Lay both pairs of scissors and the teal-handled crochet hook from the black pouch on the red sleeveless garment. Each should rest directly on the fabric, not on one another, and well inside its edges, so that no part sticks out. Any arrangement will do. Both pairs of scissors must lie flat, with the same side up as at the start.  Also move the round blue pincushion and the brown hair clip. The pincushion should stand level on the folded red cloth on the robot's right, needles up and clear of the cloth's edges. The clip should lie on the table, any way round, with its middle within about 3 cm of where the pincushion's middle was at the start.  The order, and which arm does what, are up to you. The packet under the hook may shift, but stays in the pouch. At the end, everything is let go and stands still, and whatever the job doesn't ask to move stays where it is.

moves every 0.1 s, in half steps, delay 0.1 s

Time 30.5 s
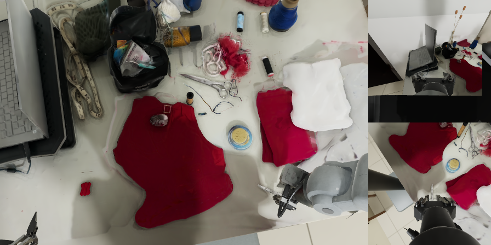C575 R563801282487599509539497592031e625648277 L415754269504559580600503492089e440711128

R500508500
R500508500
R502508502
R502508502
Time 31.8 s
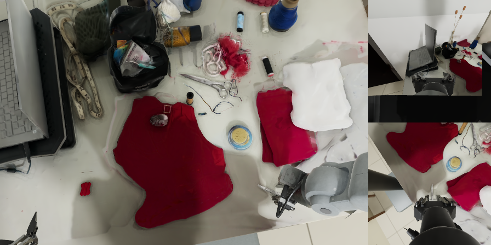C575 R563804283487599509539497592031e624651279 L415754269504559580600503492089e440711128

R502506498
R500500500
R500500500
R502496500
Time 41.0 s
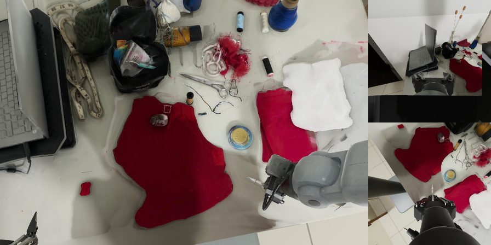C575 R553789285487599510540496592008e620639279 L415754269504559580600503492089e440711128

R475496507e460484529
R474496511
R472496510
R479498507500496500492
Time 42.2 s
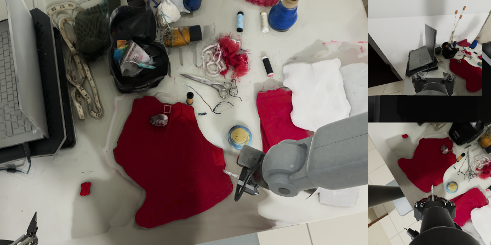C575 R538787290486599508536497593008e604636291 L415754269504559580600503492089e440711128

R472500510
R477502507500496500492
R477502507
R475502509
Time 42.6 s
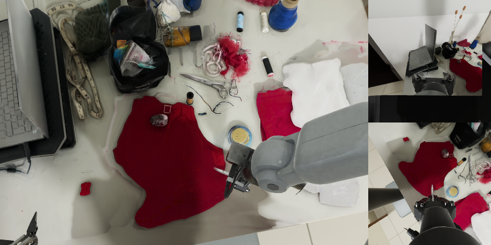C575 R533787291486599508535497594008e598636294 L415754269504559580600503492089e440711128

R472502510
R472502510500496498492e462498515
R477502507e464496513
R475504509
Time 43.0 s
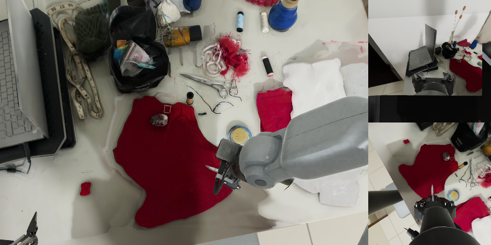C575 R528787293486599508534497594008e593636296 L415754269504559580600503492089e440711128

R475504509
R472504510502498500492
R472504510
R477504507
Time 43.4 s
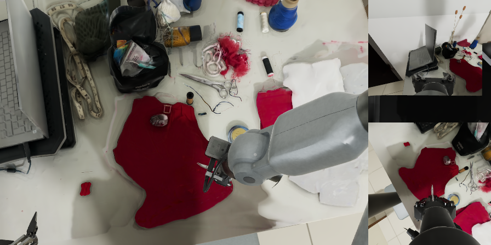C575 R523788295486599508533497594008e587637299 L415754269504559580600503492089e440711128

R477506507500498500492e468498510
R475506507e464498509
R473506508500496500492
R470508510
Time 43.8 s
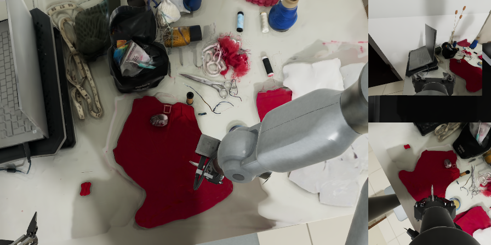C575 R518789296486599508532497595008e582637300 L415754269504559580600503492089e440711128

R479506507
R479508505
R475510507
R473512508e464508509
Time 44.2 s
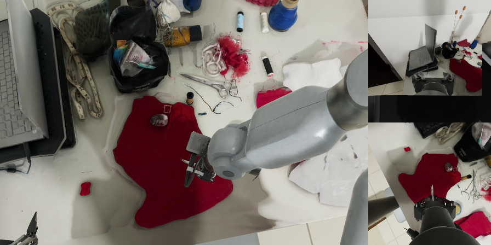C575 R513790298486599508531497595008e578639302 L415754269504559580600503492089e440711128

R473512508500498500492e467508508
R479510507
R481514505
R479518505
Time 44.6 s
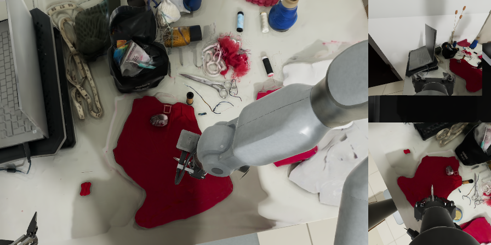C575 R508792299485599508530497595008e572641303 L415754269504559580600503492089e440711128

R477520505
R483516504
R490518503
R492522503
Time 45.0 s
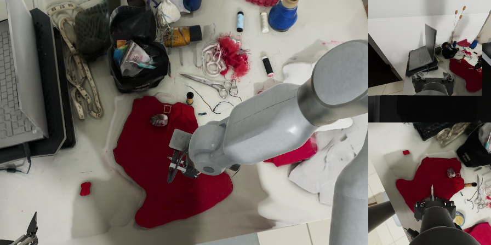C575 R504795300485599508530497595008e569644305 L415754269504559580600503492089e440711128

R494520501e503528506
R496514501e509524505
R498508500498500500516
R500504502500500500516
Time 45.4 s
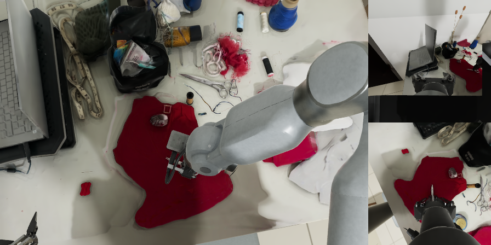C575 R503799300486599508530497595009e568648306 L415754269504559580600503492089e440711128

R500500502500500500513
hold
R504482501
R506464503
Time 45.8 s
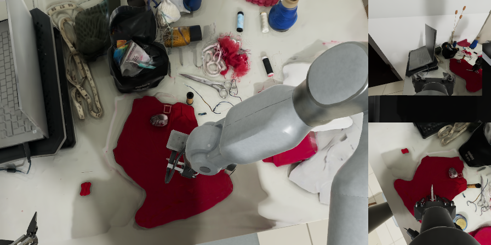C575 R503798300486599507530497595023e569647305 L415754269504559580600503492089e440711128

R525438511502500500540
R542424518502500500540
R532450518500502500540
R511482512500502500530
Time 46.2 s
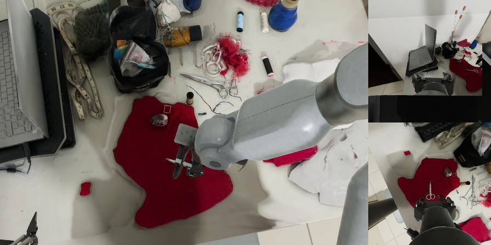C575 R508787302486599507529497596059e575639302 L415754269504559580600503492089e440711128

R504498503500500500518
R504500503500500500508
hold
hold
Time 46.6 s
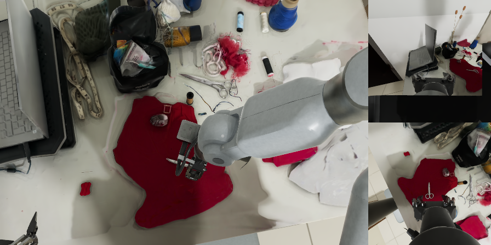C575 R509786303486599507530497595082e577637301 L415754269504559580600503492089e440711128

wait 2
R516498514502502500500e517498496
R557494542504504503500e561496484
R608490565504508503500e610494465
R648492571502514502500e641498445
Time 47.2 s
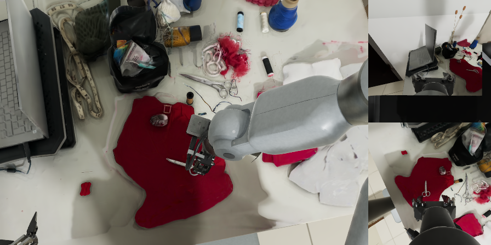C575 R517785308485598509530496595082e585637299 L415754269504559580600503492089e440711128

R656498554501516504500e645508431
R638504527499516504500e625514430
R590504506498512502500e581514451
R538502503498506502500e536508477
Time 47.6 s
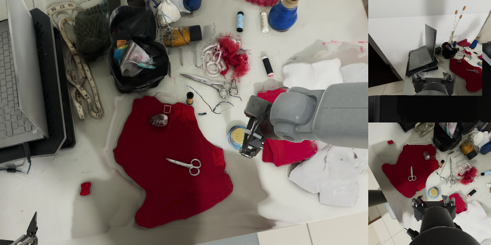C575 R544785316484598510537496593082e609637288 L415754269504559580600503492089e440711128

R506500501
hold
hold
hold
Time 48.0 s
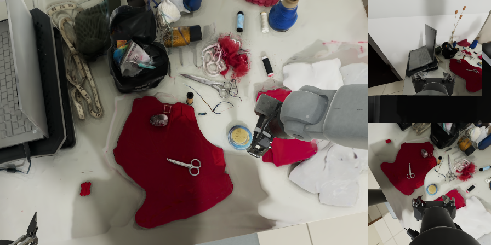C575 R547786316484598510538497592082e612638286 L415754269504559580600503492089e440711128

R491508505
R485518508
R481524507
R483522504e458496529
R488524502502500500500e456496528
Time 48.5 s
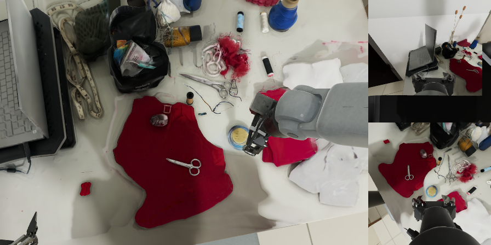C575 R544789318483598510539497592082e609640289 L415754269504559580600503492089e440711128

R495528503
R494530499
R490530501
R492522501
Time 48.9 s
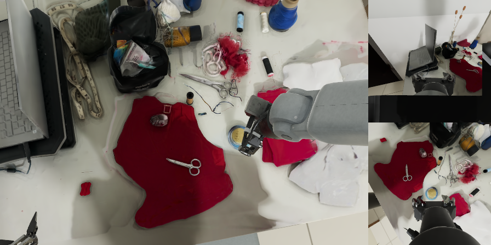C575 R542794319483598511539496592082e604641293 L415754269504559580600503492089e440711128

R494524499
R494528501
R494530499
R494526499
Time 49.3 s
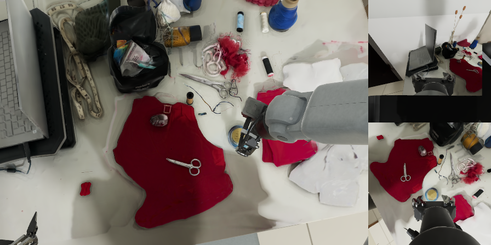C575 R541799319483598511539496592082e601645295 L415754269504559580600503492089e440711128

R496522499
R496516497
R496514499
R496508499500500500492
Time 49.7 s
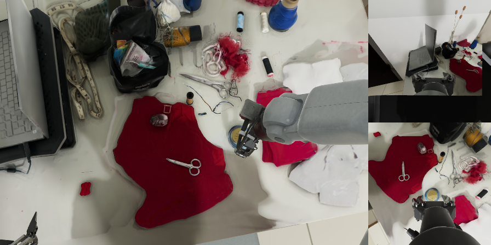C575 R541802319484598511539496592082e600648297 L415754269504559580600503492089e440711128

R498502500500500500492
R498500498500500500484
R496500497500500500484
R496500497500500500484
